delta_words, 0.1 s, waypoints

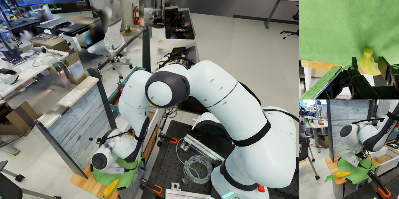R -194 874 467, 3 80 60, -100 0 5, 37. Camera 911, 0 69 72, 100 0 0

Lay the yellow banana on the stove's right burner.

R left 2 down 7 tipaway 0 open 1
